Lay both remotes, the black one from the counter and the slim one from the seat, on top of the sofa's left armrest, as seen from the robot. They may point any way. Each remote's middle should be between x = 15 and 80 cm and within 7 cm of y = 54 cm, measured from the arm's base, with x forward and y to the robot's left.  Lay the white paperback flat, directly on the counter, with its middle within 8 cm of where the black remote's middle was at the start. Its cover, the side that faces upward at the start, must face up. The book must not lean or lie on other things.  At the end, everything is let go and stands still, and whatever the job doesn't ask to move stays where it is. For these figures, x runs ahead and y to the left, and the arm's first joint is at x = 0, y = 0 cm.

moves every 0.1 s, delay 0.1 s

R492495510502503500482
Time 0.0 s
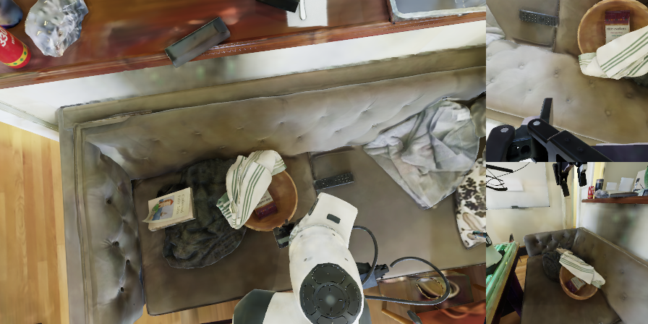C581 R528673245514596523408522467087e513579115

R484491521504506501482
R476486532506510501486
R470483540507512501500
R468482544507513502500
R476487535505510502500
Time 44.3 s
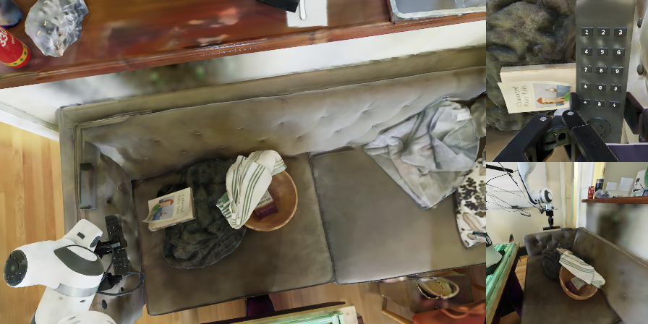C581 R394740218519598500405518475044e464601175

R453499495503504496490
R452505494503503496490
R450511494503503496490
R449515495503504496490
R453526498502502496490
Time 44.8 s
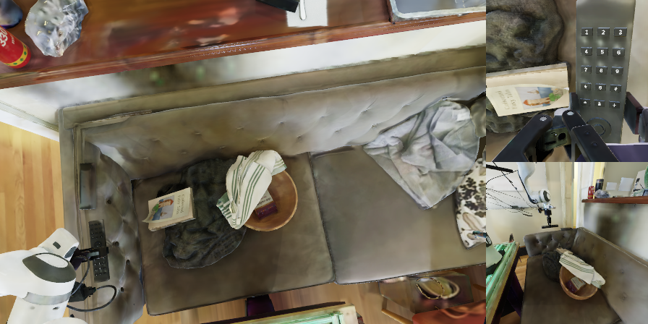C581 R381740214521598501404521482044e457607174

R459534501502501496490
R467537504502500497490
R475529506502499497490
R481526507502498497490
R485521507502498497490
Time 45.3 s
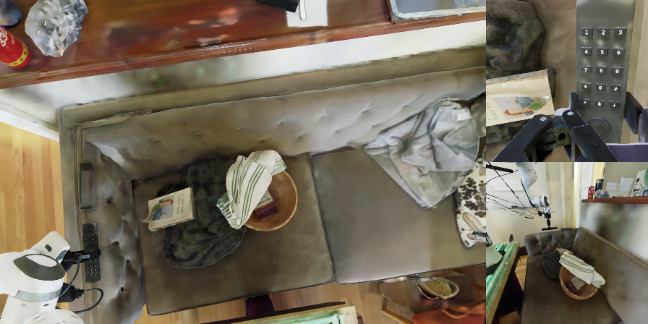C581 R371751212522598500404522485044e449618175

R487519507502498498490
R488517506503498498490
R488515506503497498490
R488513506503497498490
R488513506503497499490
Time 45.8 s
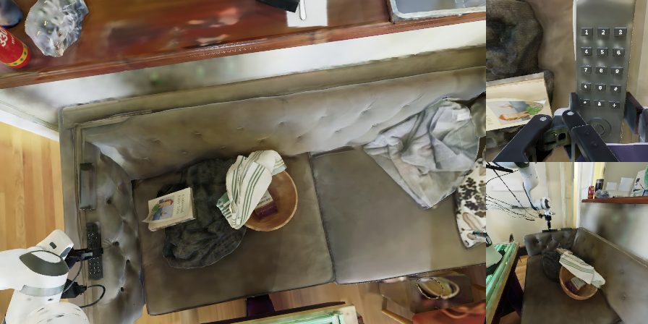C581 R371756212523597500404523486044e447622176

R489513506503497499490
R490513506503497499490
R489512506503497500490
R488510506503497500490
R488510506503497500490
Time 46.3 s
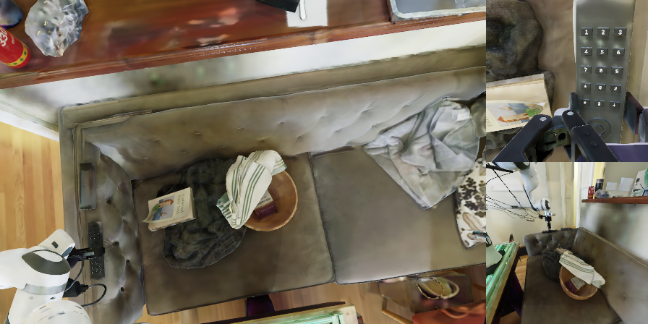C581 R372758212524597500404524486044e446624177

R488510506503497500490
R488510506503497500490
R488510506503497500490
R489509505502498500490
R491508504
R494508503
R495507502
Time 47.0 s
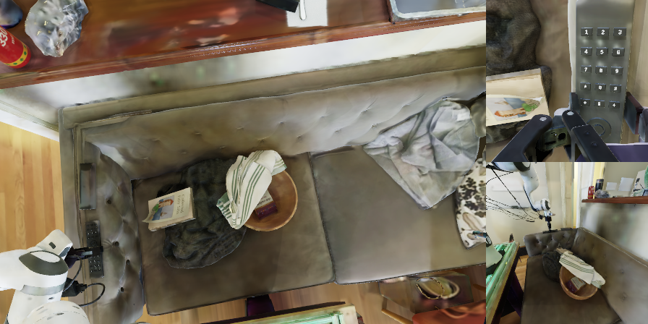C581 R370759213524597502404524484044e445625176

R496507502
R496507502
R496505502
R496502502
R496502502500499500519
R496502502500499500519
R496502502500499500519
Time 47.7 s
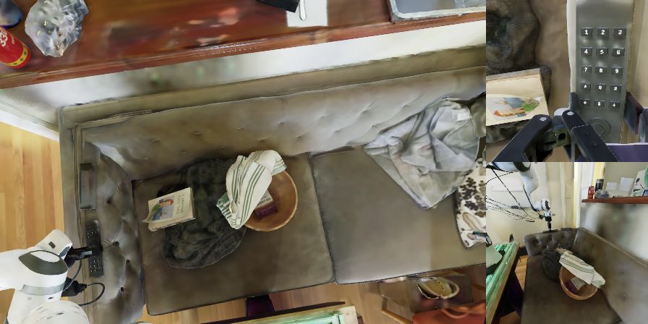C581 R370759213524597502404524484047e445625176

R496501501500499500512
R497498501
R498497501
R499496501
R500496501
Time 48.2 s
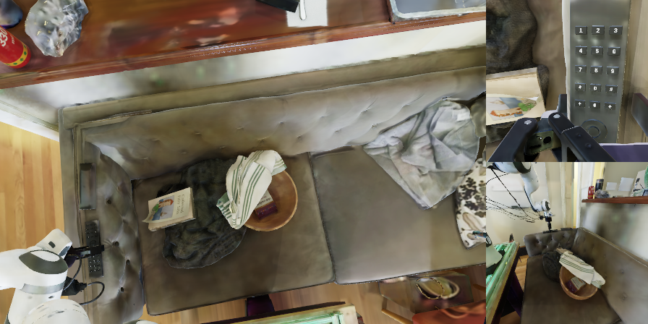C581 R369760213524597503404524484062e445627176

R501496500
R501497500
R502497499
R502497499
R499487499
R496476498
R501463498501495498500
R508453497502490497500
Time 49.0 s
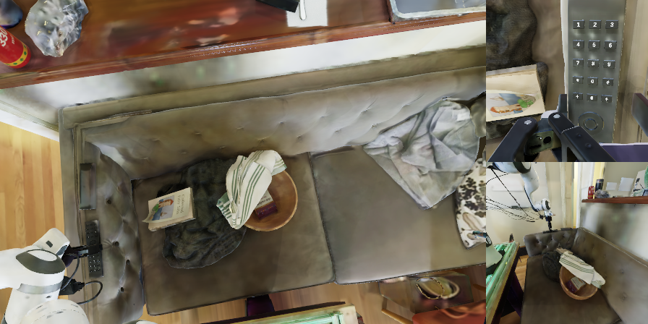C581 R367758214524597503404524483062e445626176

R523462497503484496500
R538474496504479495500
R549488496504476495500
R554496496504475495500
R554499497504475497500
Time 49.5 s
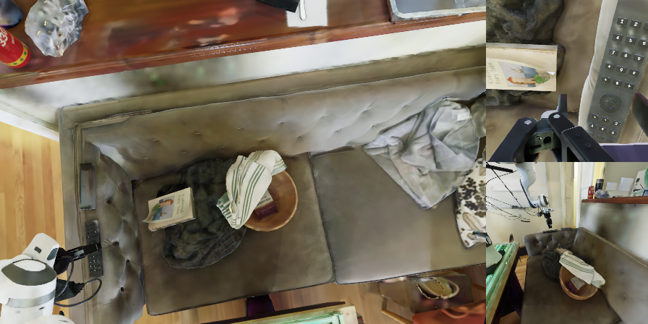C581 R376748216528595515413532462062e449616173

R554499498503474497500
R553497498503474497500
R553496497503474497500
R549498497503474498500
R546500495503474498500
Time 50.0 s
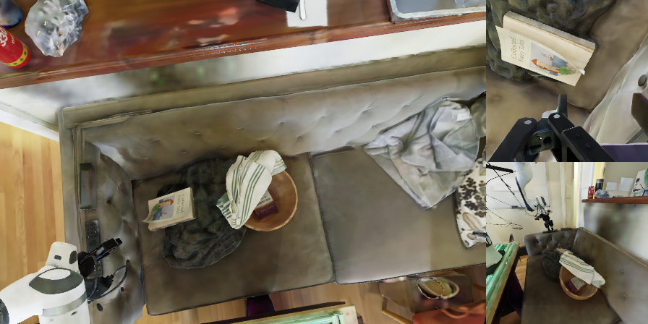C581 R392750218528591530432541439062e454608171

R540504494503474498500
R536507493503474498500
R529511492502474497500
R524515492502474497500
R518519492502475497500
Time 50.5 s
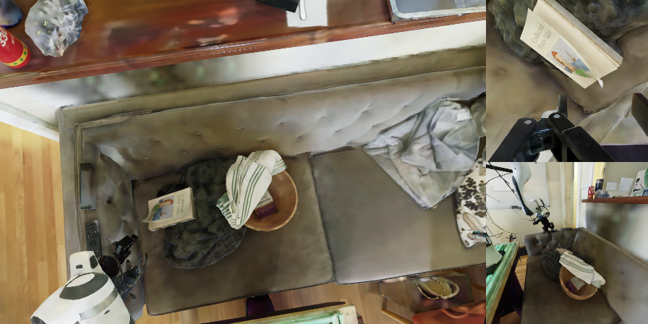C581 R403754219522588543456548424062e457604169

R514523492502475498500
R510529491502476498500
R506535490502477498500
R504539490502477498500
R502541490501477498500
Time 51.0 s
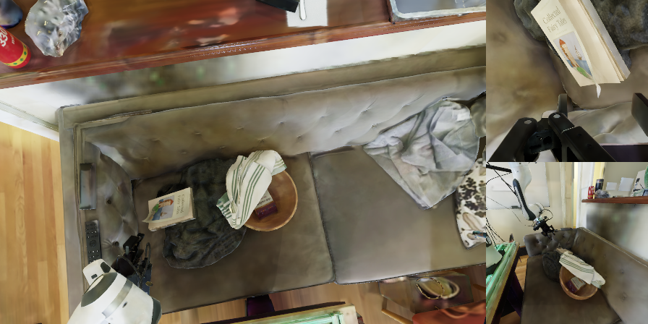C581 R408763220510583555490556418062e452608168

R499543492501477498500
R497544493501477498500
R496545493501478498500e475536497
R496544492500481498500e477535498
R496539491499485498500
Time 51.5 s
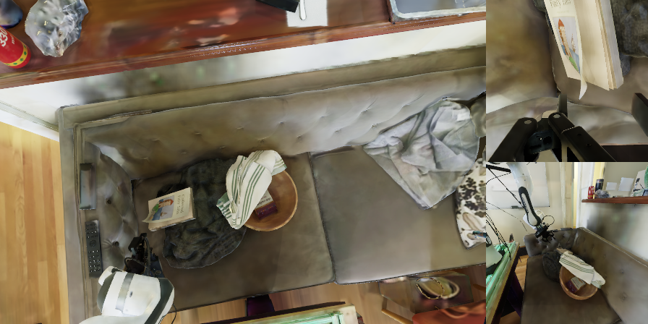C581 R407776220496579561519561423062e445617167

R496534491498488498500
R497528492498491499500
R499523493498493500500
R500520494498495500500
R501518494498496500500
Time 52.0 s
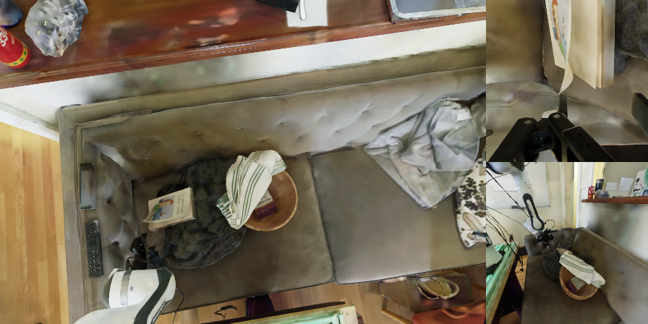C581 R405784219489578561531561427062e441625167

R502516493498497500500
R502516493498497500500
R503516493498497500500
R503513493
R504510493
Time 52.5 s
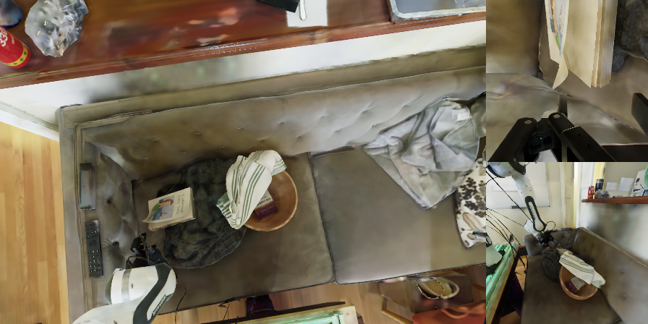C581 R404788219486578561538561430062e440629168

R504507493
R504506493
R504505493
R504505493
R504503494
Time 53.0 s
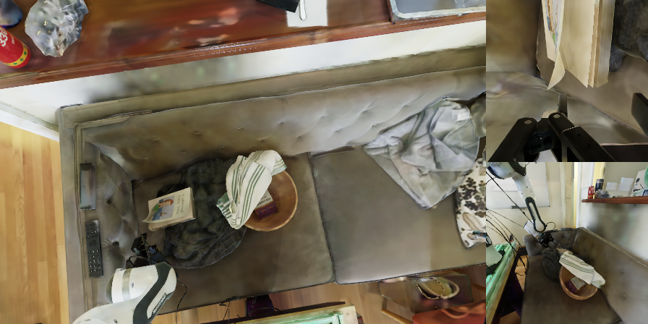C581 R404789219486578561537561430062e439630168

R503502496
R502500497
R502499498
R502499498
R502499499
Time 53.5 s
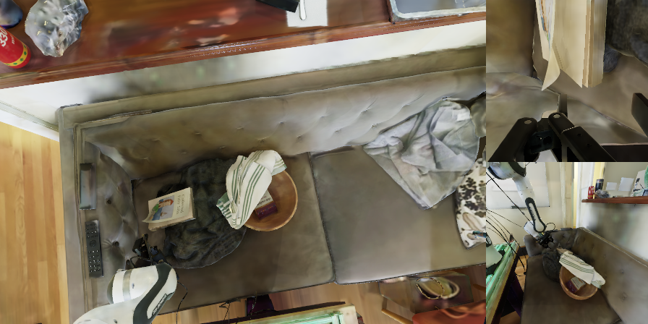C581 R405790218486579560536560429062e439630168

R502499500
R501498500
R501498501
R501498501
R501498501
R501498501
R500498501
R500498500
R500498500
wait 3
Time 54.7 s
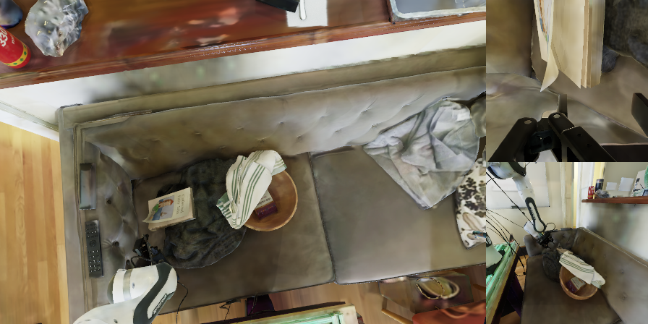C581 R405790218486579560536560429062e439630168

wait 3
R498507505500499500491
R497514510500500500491
R495525518500500500494
R492534523
R492534519
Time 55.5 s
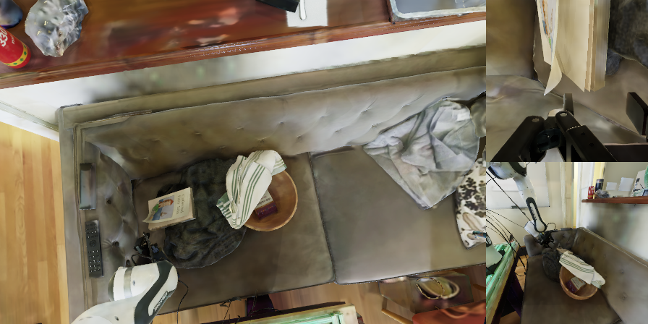C581 R405791221486579560536560429053e439632169

R492536517
R491534514
R491528511
R491527510
R492525510
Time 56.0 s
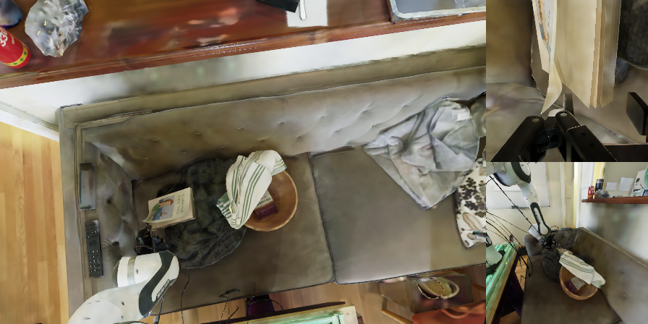C581 R405799226486579560535560428053e439639173

R493523509
R494520507
R494519506
R494519506
R494519506
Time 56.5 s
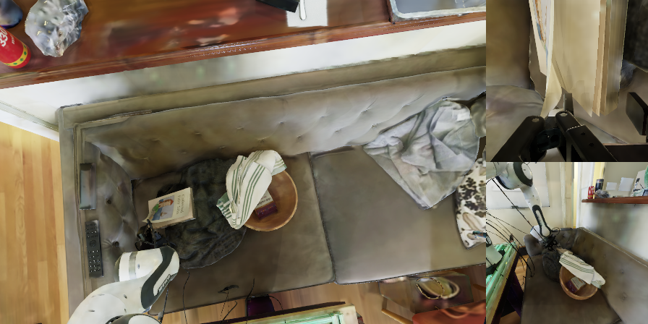C581 R404802228486579560535561428053e438643175

R495520507
R495519506
R496517504
R496514503
R496512503
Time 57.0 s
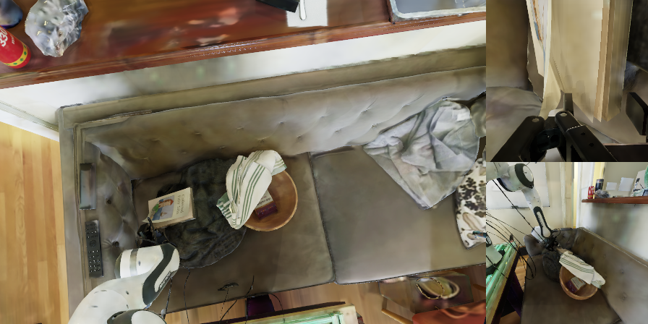C581 R403804230486579560535560428053e438646176

R496511503
R496511503
R497510503
R497508503
R498505503
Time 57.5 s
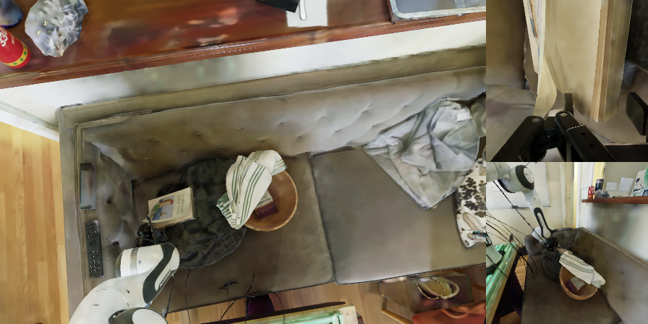C581 R402807230486579559537560429053e438648176

R499502503
R500500502
R500498502
R500498502
R500497502
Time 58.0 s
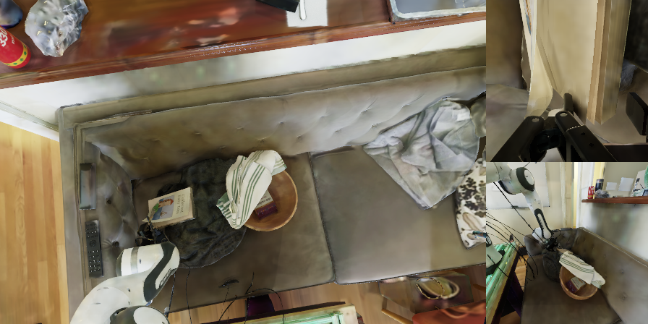C581 R402808230486579559537560429053e438650176

R500498501
R501498500
R501498499
R501498499
R501498499
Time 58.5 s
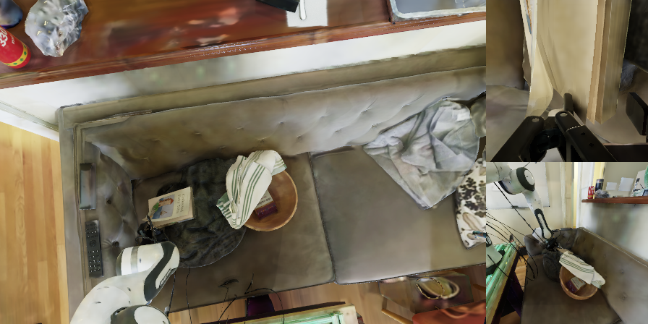C581 R402808231486579559537560429053e438650176

R501498499
R501498499
R501498499
R501498499
R501498499
R501498499
R501498499
R500496499
R499493500
R499492500
R498491501
R498491501
R498492501
R498493501501500501460
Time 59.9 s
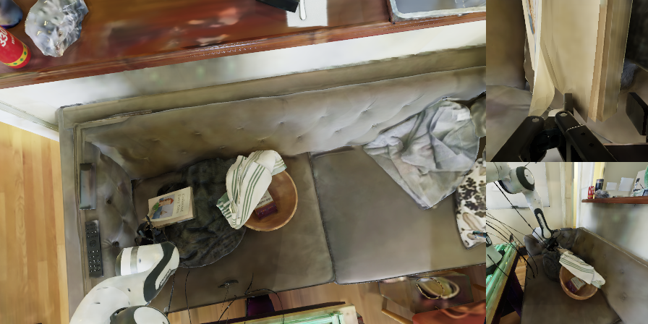C581 R402807231486579559537560429053e438649176

R499494501501500501460
R498495501501500501460
R498494503501500501460
R498495504501500501463
R499497505501500501467
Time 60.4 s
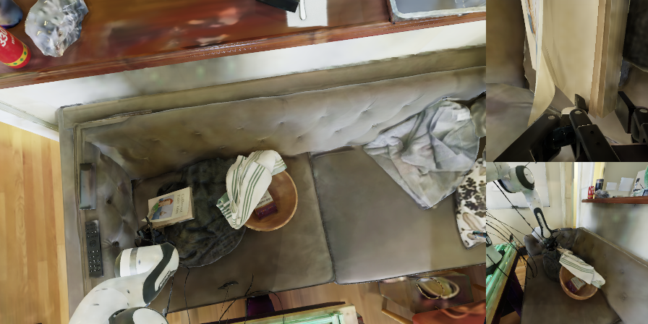C581 R402806230486580559537559428031e438648176

R500498505501500501468
R500498505501500500469
R500498506501500500469
R500498506
R500498506
R500498506
R500498506
R500498506
R500498506
R500498506
R500498506
R500498506
R500498506
R500498506
R500499505
R501495504
R502491502
R504484500
R506477497
